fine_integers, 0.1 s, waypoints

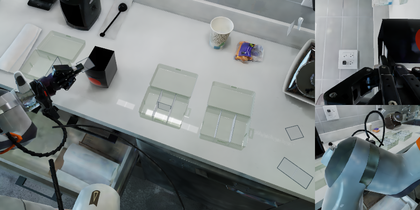R 544 172 122, 66 -75 0, 0 0 -100, 1. Camera -1 -151 962, 45 4 -89, 9 -100 0
54372,17213,12241,-6797,17955,-18033,143

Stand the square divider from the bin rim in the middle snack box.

54381,17212,12241,-6802,18023,-17952,0
